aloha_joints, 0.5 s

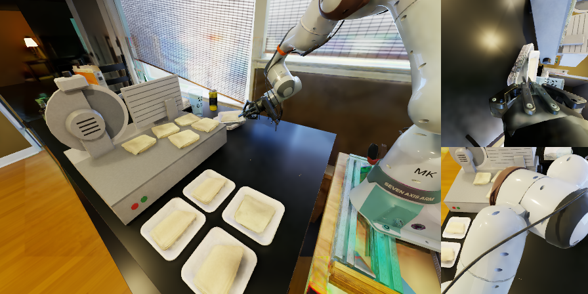R joints -32 43 -5 -105 89 124 -51, 630 -262 53, 69 48 -54, 44 30 84, 8. Camera 198 494 473, 50 -63 -59, -80 -60 -4
[-0.552, 0.756, -0.095, -1.831, 1.555, 2.164, -0.886, 0.09]

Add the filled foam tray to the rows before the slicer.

[-0.631, 0.813, -0.057, -1.808, 1.616, 2.038, -0.974, 0.09]
